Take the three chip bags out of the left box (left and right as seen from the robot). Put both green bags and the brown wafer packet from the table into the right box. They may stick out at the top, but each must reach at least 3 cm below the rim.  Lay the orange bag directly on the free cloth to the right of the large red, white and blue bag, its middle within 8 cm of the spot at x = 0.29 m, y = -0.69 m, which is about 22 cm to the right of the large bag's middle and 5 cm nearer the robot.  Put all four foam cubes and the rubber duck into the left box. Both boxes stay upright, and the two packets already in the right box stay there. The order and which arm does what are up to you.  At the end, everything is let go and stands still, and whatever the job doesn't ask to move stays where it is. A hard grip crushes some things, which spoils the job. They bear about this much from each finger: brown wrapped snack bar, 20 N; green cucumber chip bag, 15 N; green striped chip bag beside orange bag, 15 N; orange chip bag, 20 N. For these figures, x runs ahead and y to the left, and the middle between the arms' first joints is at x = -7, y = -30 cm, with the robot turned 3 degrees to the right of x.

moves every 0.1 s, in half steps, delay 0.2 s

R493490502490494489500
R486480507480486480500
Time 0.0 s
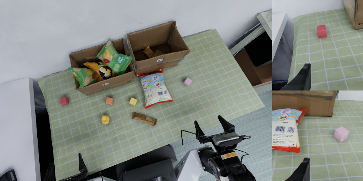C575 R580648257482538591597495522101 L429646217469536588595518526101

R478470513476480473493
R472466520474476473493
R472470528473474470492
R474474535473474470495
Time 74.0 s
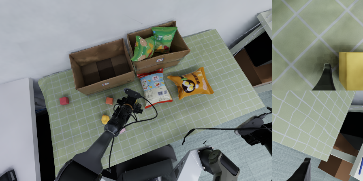C575 R619628257536571560543430557099 L497688282517590539591501458057

L506492510502500499490
L504494509502500499490
L504494507502500499490
L503496505502500501490
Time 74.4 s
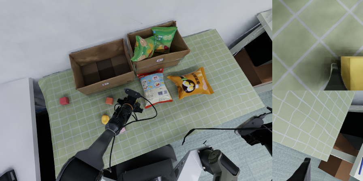C575 R619628257536571560543430557099 L497689283518590540591501458043

L501498504500500500490
L501468502500500500490
L500438500500500500495
L499414498500500500495
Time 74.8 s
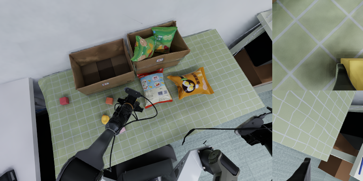C575 R619628257536571560543430557099 L497688284518590541591500458033

L501400498500500500495
L501430496500500500505
L500464494
L498490491
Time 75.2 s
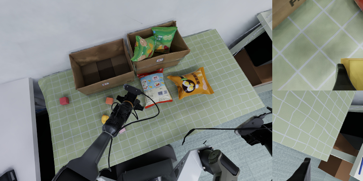C575 R619628257536571560543430557099 L498676285518589542591501458033

L498496493
L500496494
L500496494
L501496498
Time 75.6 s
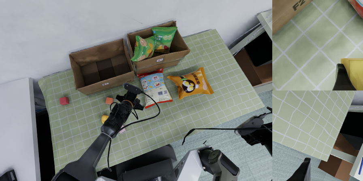C575 R619628257536571560543430557099 L497673285518589541591501459033

hold
hold
hold
hold
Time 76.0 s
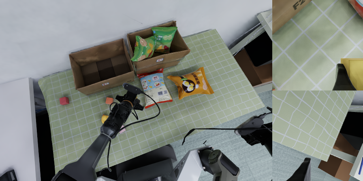C575 R619628257536571560543430557099 L497673285518589541591501459033

L484458514502498499500
L469416531505496495500
L455384546508494494500
L449372553510492492500
L437388560508494492500
L428406568508494492500
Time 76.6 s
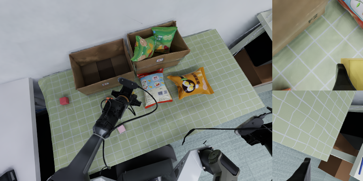C575 R619628257536571560543430557099 L493660290519588544592500461033

L426438568506494493500
L431466565505496495500
L437490560503496497500
L456502540
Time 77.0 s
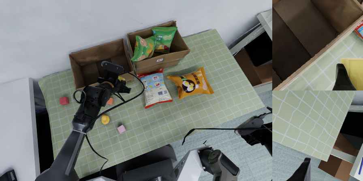C575 R619628257536571560543430557099 L481643301521584550593498464033

L456508542501498496500
L451512551503498497500
L444514562503498495500
L455514546
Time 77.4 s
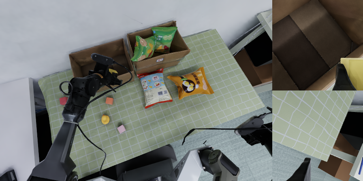C575 R619628257536571560543430557099 L473642309522582552594496466033

L459528545501498496500
L465544549
L464556559502498499500
L472546542
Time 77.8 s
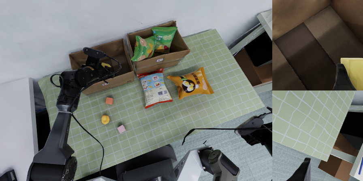C575 R619628257536571560543430557099 L465644318523581554594495467033

L481554534
L488564536
L493576542
L493562533
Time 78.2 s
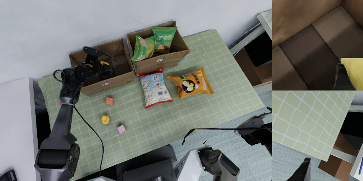C575 R619628257536571560543430557099 L461653324524581554594494467033

L494564531
L495566536
L496570540
L496562532
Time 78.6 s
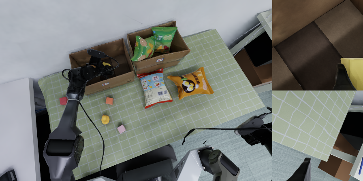C575 R619628257536571560543430557099 L461664328524581553594494467033

L495554526
L495544526
L495538526
L494536521
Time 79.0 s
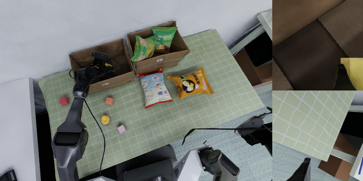C575 R619628257536571560543430557099 L461675332524581553594494467033

L495532517
L496526515
L496520515
L496518515
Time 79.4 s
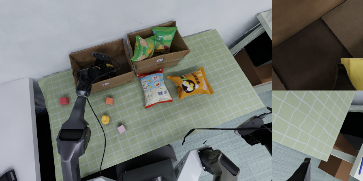C575 R619628257536571560543430557099 L461680334524581553594494467033

L496518514
L495522511
L496518509
L495514505501498498516
